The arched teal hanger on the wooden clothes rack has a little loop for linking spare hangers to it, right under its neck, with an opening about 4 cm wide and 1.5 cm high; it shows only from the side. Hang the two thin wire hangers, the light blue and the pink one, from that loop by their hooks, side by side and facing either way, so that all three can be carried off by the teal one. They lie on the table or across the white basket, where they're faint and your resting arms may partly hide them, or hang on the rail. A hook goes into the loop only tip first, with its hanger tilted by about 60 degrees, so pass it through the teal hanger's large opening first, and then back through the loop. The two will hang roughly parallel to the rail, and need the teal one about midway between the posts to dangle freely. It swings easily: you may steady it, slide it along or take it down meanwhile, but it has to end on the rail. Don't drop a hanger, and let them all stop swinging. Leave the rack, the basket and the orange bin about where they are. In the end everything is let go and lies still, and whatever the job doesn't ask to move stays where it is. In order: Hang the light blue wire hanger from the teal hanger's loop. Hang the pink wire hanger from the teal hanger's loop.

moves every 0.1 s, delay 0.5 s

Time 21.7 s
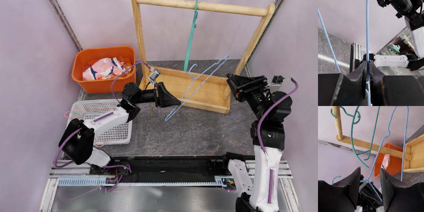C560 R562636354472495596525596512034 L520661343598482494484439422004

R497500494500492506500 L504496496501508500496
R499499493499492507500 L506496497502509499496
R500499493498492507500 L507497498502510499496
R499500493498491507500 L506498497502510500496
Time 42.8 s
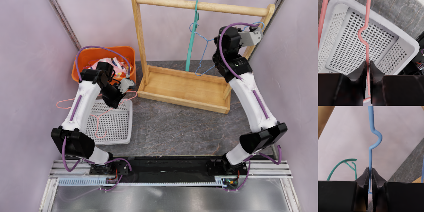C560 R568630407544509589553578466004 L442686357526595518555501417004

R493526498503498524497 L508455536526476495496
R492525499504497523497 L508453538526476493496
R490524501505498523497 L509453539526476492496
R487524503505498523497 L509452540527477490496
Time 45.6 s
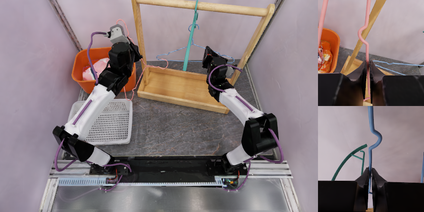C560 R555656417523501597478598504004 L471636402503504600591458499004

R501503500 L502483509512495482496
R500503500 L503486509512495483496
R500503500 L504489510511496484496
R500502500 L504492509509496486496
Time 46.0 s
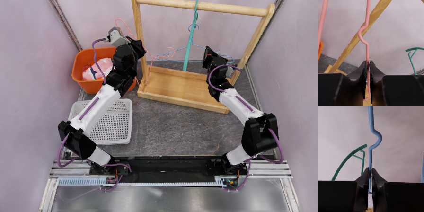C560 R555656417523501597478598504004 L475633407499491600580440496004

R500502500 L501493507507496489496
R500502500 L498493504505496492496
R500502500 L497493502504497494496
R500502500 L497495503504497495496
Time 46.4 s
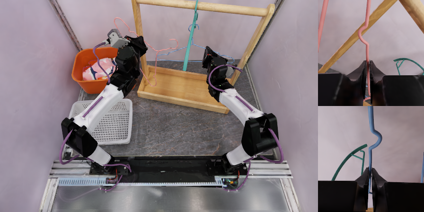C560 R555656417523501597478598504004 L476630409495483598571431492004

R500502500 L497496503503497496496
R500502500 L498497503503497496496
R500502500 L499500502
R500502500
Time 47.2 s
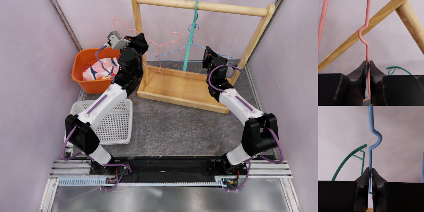C560 R555656417523501597478598504004 L477628411489478597565425490004

hold
hold
hold
hold
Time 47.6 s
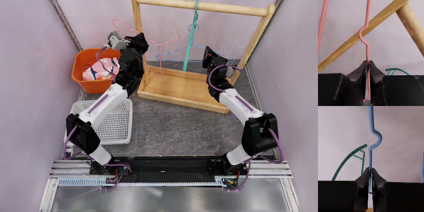C560 R555656417523501597478598504004 L477628411489478597565424490004

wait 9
R499502501
R498503502501500500497
R498503502
R497503503502500501497
R497503503
R497503503
R497503502502500501525
R497503502501500501525
R498502502501500501521
R498490500504500502500
R500484498505500502500
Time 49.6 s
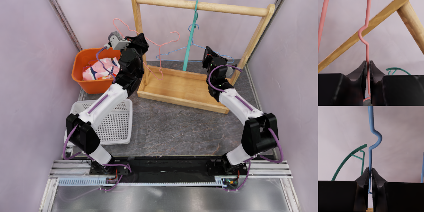C560 R555656418523500597478597505004 L477628411489478597565424490004

R499483498506500502500
R500483498506500502500
R498483488505500502500
R495486478504499501500
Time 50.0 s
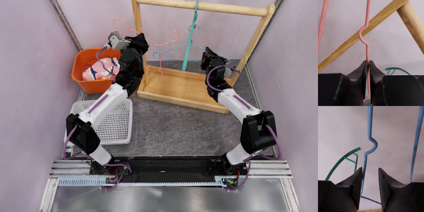C560 R555661419523504597479598501028 L477628411489478597565424490004

R493489464503499501500
R493488454503500501500
R496487461503501501500
R505489463503501501500
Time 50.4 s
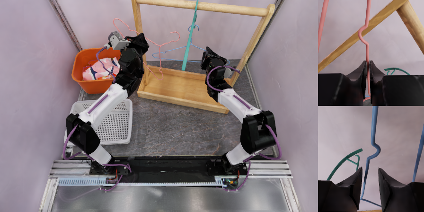C560 R555660419524503597479598503028 L477628411489478597565424490004

R512496468
R515503469
R511500478
R510500482
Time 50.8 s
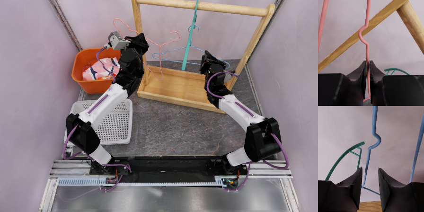C560 R552658407522500598478597505028 L477628411489478597565424490004

R509505486
R509510486496500499500
R509508487497500499500
R509505489
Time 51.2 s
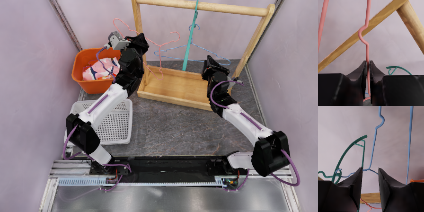C560 R554655398523498597477597508028 L477628411489478597565424490004

R509505490
R508507491497500499500
R508507491497500499500
R507507492497499499500
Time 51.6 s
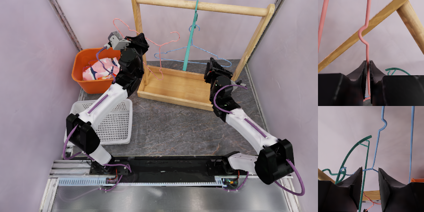C560 R556655394523497597477597508028 L477628411489478597565424490004

R505507495497499499500
R503507498497499499500
R501508499497499500500
R501508500497499499500
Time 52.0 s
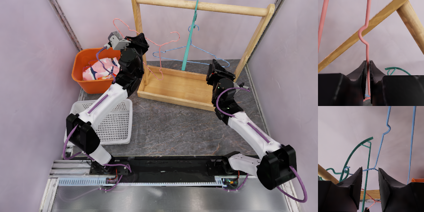C560 R558655391523497597477597509028 L477628411489478597565424490004

R501508500497499500500
R501506500
R501504499
hold
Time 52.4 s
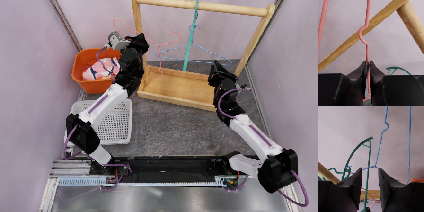C560 R559654390524497597477597509028 L477628411489478597565424490004

hold
hold
hold
hold
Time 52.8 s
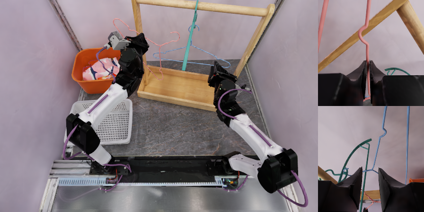C560 R560657390524499597478597506028 L477628411489478597565424490004

hold
hold
hold
hold
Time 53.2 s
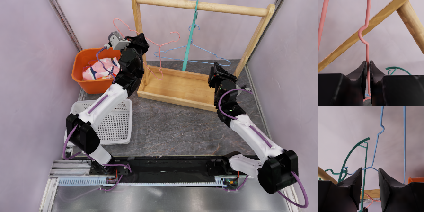C560 R559657390523500597477597506028 L477628411489478597565424490004

hold
hold
hold
hold
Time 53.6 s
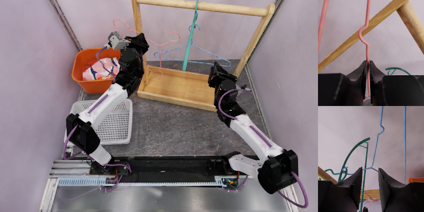C560 R560657390523500597477597506028 L477628411489478597565424490004

hold
hold
hold
hold
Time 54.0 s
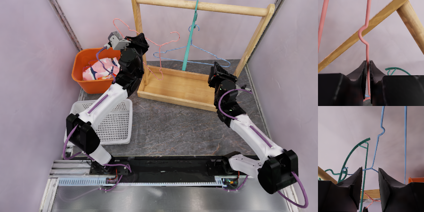C560 R560657390523500597477597506028 L477628411489478597565424490004

hold
hold
hold
hold
hold
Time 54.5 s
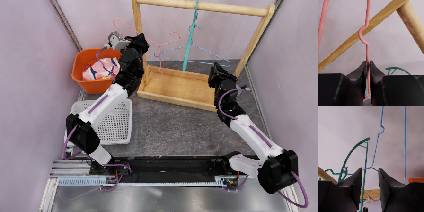C560 R560657390523500597477597506028 L477628411489478597565424490004

L508499499
L515498497
L526498495
L532497495
L534496497
L532495498501496500496
L527494497501495500496
L524492497502495500496
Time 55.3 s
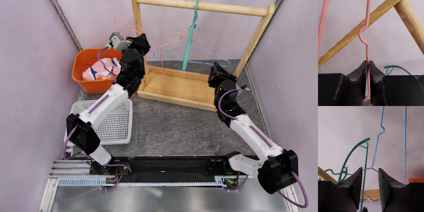C560 R560657390523500597477597506028 L481629409492478597564424489004

L522490499502495499496
L523489501502495499496
L521488505501495499496
L519488508501495500496
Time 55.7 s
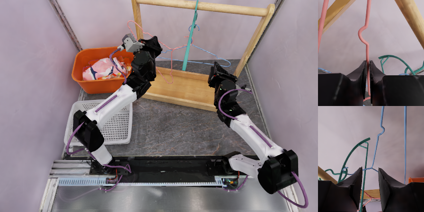C560 R560657390523499597477597506028 L494630406494480598565425488004

L514489512501497500496
L509492515500499502496
L505497514
L503499514498500503496
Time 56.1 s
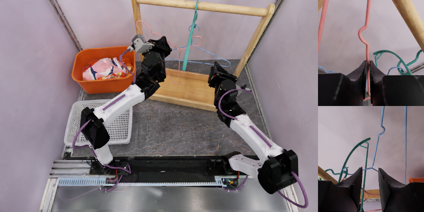C560 R560656390523499597477597506028 L503628405494478597564424487004

L503501514498502503496
L502502514498502503496
L498503515
L496504515499499502496
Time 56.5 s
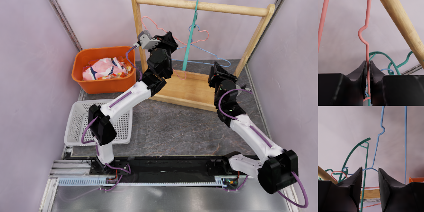C560 R560656390523499597477597506028 L507624407493476597562423486004

L497503513
L496503512
L494501512499498501496
L494500511
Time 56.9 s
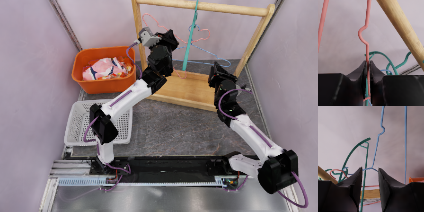C560 R560656390523499597477597506028 L507623409495477597564424486004

L495500510
L497501509
L499502508
L499502507
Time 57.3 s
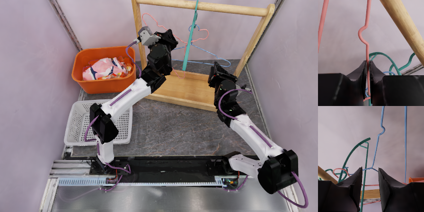C560 R560656390523499597477597506028 L507624410494478597564425486004

L500502505
L500501502
hold
hold
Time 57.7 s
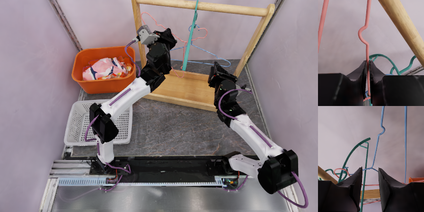C560 R560656390523499597477597506028 L506624411493478597564425487004

L500498499
L499498499
hold
hold
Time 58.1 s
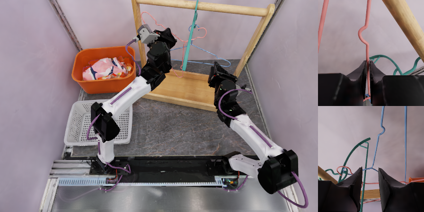C560 R560656390523499597477597506028 L506625413493479597565425488004

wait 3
L498498500
L497497501
L496496502
L495495502501500499496
L495495502
L495497502501499499496
L496497501
L497497500
L498497499
L499497499
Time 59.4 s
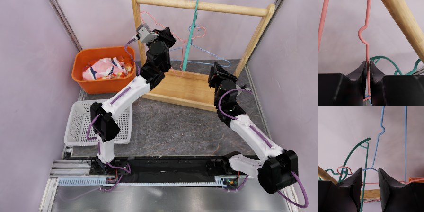C560 R560656390523499597477597506028 L504624414493478597565425488004

L499497499
L499497499
L499497499
L499497499
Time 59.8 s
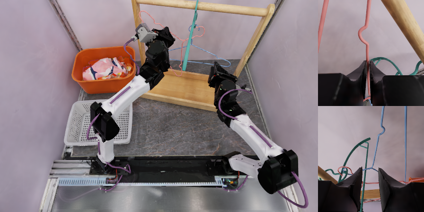C560 R560656390523499597477597506028 L504624414492478597565425488004

L499497499
L499497499
L499497499
L499498499
L499498500
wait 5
L498502501
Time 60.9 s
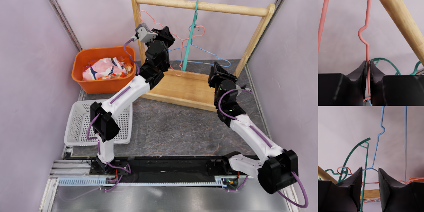C560 R560656390523499597477597506028 L504623414492478597564424488004

L497502502
L494502503499499500496
L492502504
L491502505499498501496
L491502505
L492502503499498501496
L492502501
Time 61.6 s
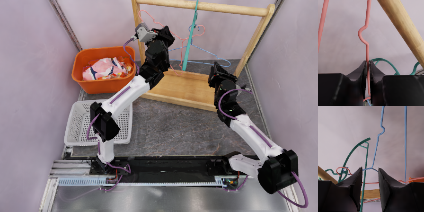C560 R560656390523499597477597506028 L503623414492477597564424488004

L491502500
L490502498499498501496
L491502498
L492502497
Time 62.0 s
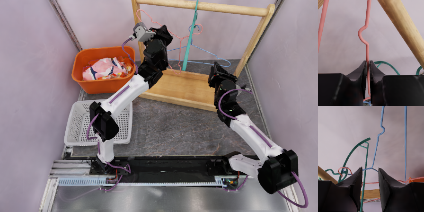C560 R560656390523499597477597506028 L501623416490477597564424489004

L493502497
L494502497
L494502497
L494502496
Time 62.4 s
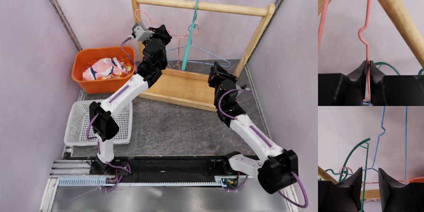C560 R560656390523499597477597506028 L500623416489477597564424490004

L494501497
L496499497
L498499499
hold
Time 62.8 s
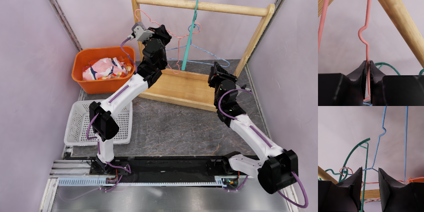C560 R560656390523499597477597506028 L499624416489478597564424490004

hold
hold
hold
hold
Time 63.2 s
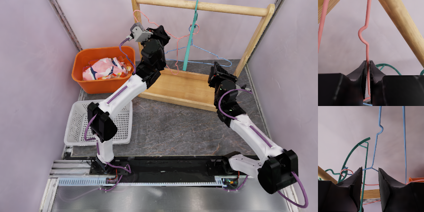C560 R560656390523499597477597506028 L498623416488478597565424491004

hold
hold
hold
hold
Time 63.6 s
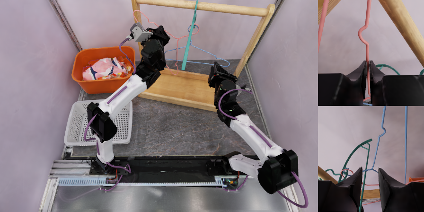C560 R560656390523499597477597506028 L498623416488478597565424491004

hold
hold
hold
hold
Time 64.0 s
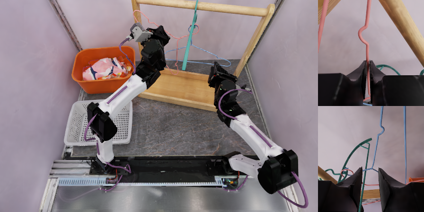C560 R560656390523499597477597506028 L498624416488478597565424491004

hold
hold
hold
L499503501499501499496
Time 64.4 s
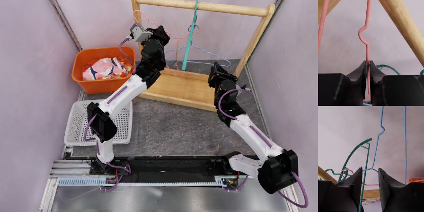C560 R560656390523499597477597506028 L498623416488478597565424491004

L498505501499501497496
L496509502498502495496
L494511502498503492496
L495513501497503488496
L497516500496503486496
L502519499495504482496
L504524499493503480496
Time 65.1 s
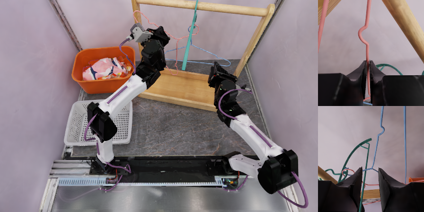C560 R560656390523499597477597506028 L497626416488479597565424492004

L505526498492503479496
L505527497492502478496
L506528496491501477496
L507527495491501477496
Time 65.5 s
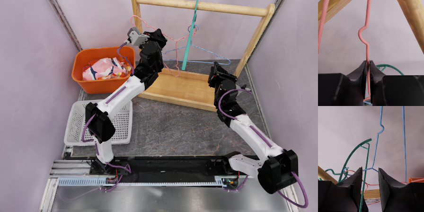C560 R560656390523499597477597506028 L495630416487483598556418493004

L509526495492501476496
L511528496493501477496
L515528497494502477496
L518527497496503476496
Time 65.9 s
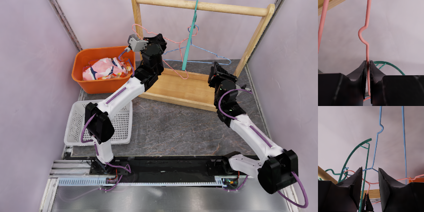C560 R560656390523499597477597506028 L497637417487492599540408498004

L521527498496504476496
L523529499495504477496
L520522499496503482496
L521521505500504485496
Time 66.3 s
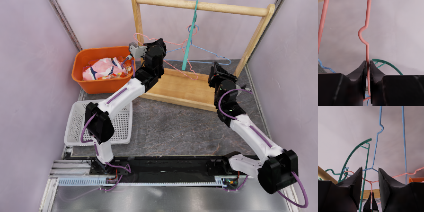C560 R560656390523499597477597506028 L499644416486500599521402503004

L520521510503505487496
L520520513506505488496
L519515515507505490496
L517510513508505492496
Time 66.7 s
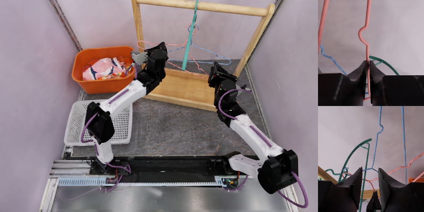C560 R560656390523499597477597506028 L501647416488504599501400505004

L514507513508505493496
L511508514508504494496
L510509515508504495496
L509508512506503496496
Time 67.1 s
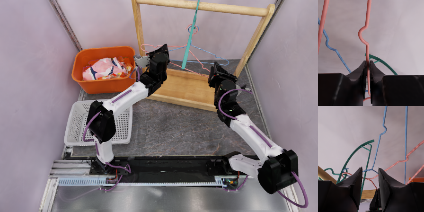C560 R560656390523499597477597506028 L505651417491502600493400501004

L508507509504503497496
L508507506502503499496
L508507505501503499496
L507507505
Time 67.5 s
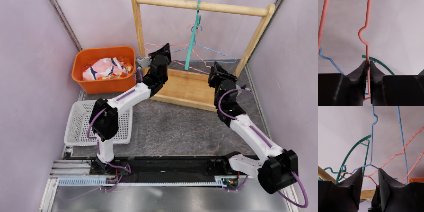C560 R560656390523499597477597506028 L507652420494495600487401495004

L506508505
L506508504
L504507503
L503505502
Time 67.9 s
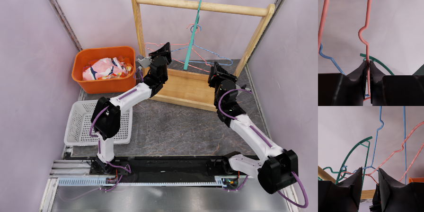C560 R560656390523499597477597506028 L507652421495492600486401492004

L501502501
hold
hold
hold
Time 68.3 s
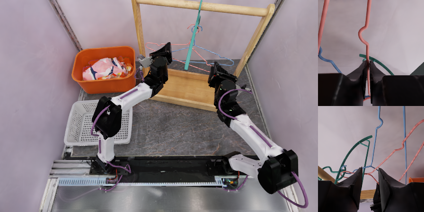C560 R560656390523499597477597506028 L509653422497491600485401491004

hold
hold
hold
hold
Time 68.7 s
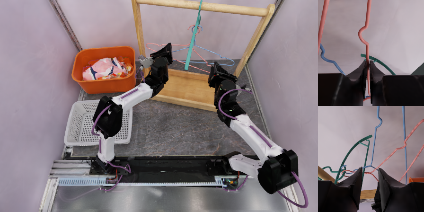C560 R560656390523499597477597506028 L509654422497492600485402491004

hold
hold
hold
hold
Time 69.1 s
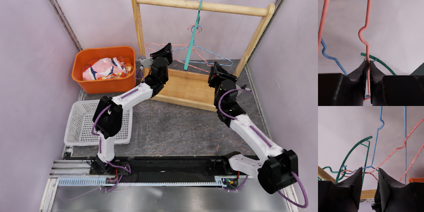C560 R560656390523499597477597506028 L509653422497492600485402491004

hold
hold
L500498500
L500498500
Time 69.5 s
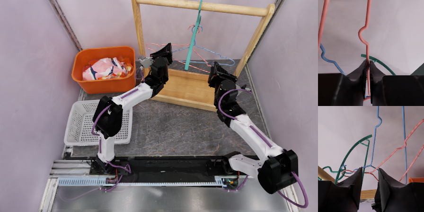C560 R560656390523499597477597506028 L509654422497492600485401492004

L500497500
L500498500
L500498499
hold
